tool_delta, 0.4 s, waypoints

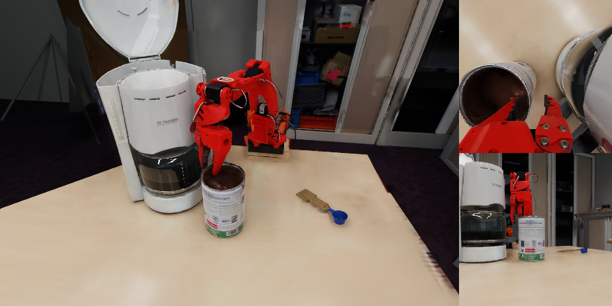R -48 322 417, -9 98 -16, -68 6 73, 26. Camera 453, -1 57 82, 100 2 0

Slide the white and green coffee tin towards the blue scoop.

R500505500499498503474
